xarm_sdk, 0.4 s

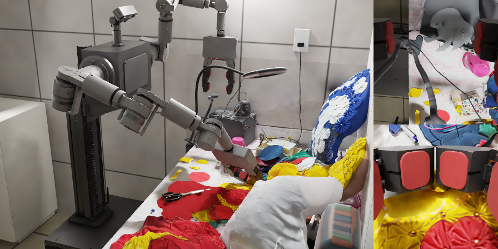R 636 -18 13, 21 59 -78, 94 -33 0, 1. L 354 436 289, -1 -3 -100, 100 3 -1, 106. Camera 939 -1679 890, -32 88 -34, 94 34 0
right.set_servo_cartesian([636.4, -18.1, 12.9, 179.6, -38.9, 70.9])
right.set_gripper_position(11)
left.set_servo_cartesian([354.0, 435.5, 289.3, -179.2, 1.9, 91.8])
left.set_gripper_position(850)

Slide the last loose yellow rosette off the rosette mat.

right.set_servo_cartesian([630.3, -16.4, 12.4, 179.6, -38.9, 71.0])
right.set_gripper_position(0)
left.set_servo_cartesian([354.0, 435.5, 289.4, -179.2, 2.0, 91.9])
